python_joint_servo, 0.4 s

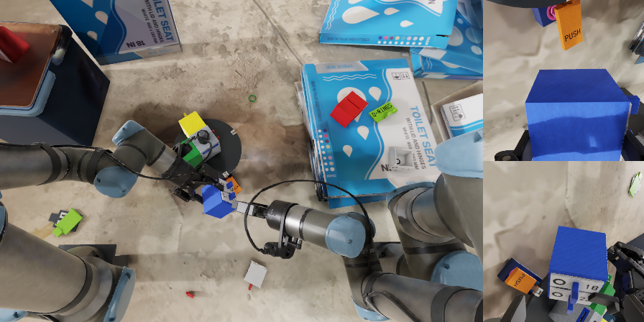R joints 8 -115 -157 43 66 276, 183 -10 238, 30 67 -68, 0 71 70, 88. L joints -99 -106 -142 -47 45 -11, 223 86 191, -38 -67 -64, 37 -74 56, 79. Camera 75 7 945, 33 -1 -94, -1 -100 1
right.servo_j([0.137, -2.008, -2.733, 0.751, 1.152, 4.826])
right.gripper.move(0.088)
left.servo_j([-1.720, -1.857, -2.485, -0.818, 0.782, -0.196])
left.gripper.move(0.079)

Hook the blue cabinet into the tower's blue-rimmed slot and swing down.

right.servo_j([0.171, -2.047, -2.728, 0.782, 1.095, 4.914])
right.gripper.move(0.087)
left.gripper.move(0.039)
